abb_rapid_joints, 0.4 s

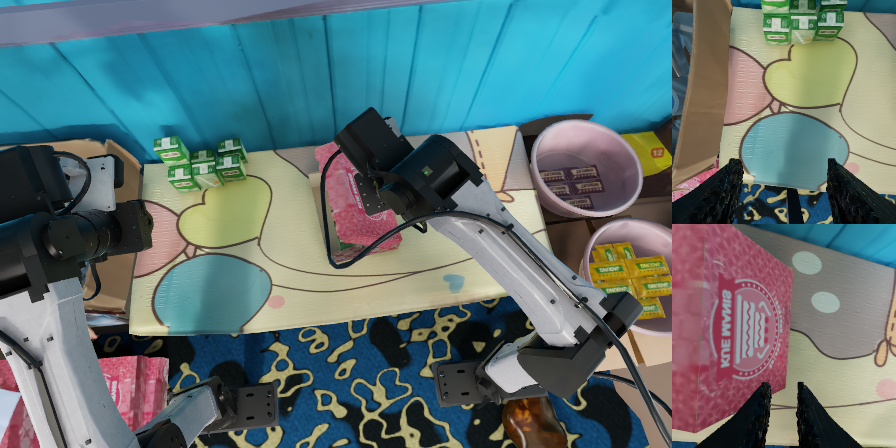R joints 37 96 103 -77 20 21, 326 -84 251, 46 -8 -89, 17 -97 17, 18. L joints 14 78 99 -85 6 10, 275 312 306, 46 1 -89, 4 -100 1, 51. Camera 33 24 872, 35 -2 -94, -10 -99 -2
T_ROB_R: MoveAbsJ [37.3,96.3,103.2,-76.5,19.9,21.1], vmax, fine, tool0;
T_ROB_R: g_MoveTo 17.8;
T_ROB_L: MoveAbsJ [14.3,77.5,99.1,-84.5,6.3,9.8], vmax, fine, tool0;
T_ROB_L: g_MoveTo 51.1;

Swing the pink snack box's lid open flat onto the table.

T_ROB_R: MoveAbsJ [50.5,119.4,122.5,-80.2,33.9,36.9], vmax, fine, tool0;
T_ROB_R: g_MoveTo 0.0;
T_ROB_L: MoveAbsJ [14.5,77.6,99.1,-84.5,6.3,10.1], vmax, fine, tool0;
T_ROB_L: g_MoveTo 46.2;
